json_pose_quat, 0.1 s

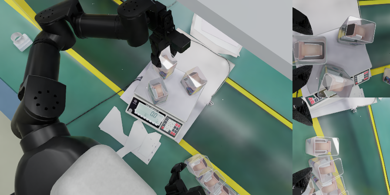R 299 -179 180, 64 -3 -76, -5 -100 -1, 92. L 449 283 245, 5 -32 -94, -99 -17 0, 67. Camera 205 40 1008, 11 19 -98, 86 -50 0
{"right": {"position": [0.299, -0.179, 0.180], "rotation": [0.006, 0.939, -0.025, 0.343], "gripper": 0.092}, "left": {"position": [0.449, 0.283, 0.245], "rotation": [0.108, 0.753, -0.637, 0.126], "gripper": 0.067}}

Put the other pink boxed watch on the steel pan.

{"right": {"position": [0.298, -0.179, 0.180]}, "left": {"position": [0.467, 0.251, 0.234], "rotation": [0.109, 0.754, -0.635, 0.132], "gripper": 0.040}}
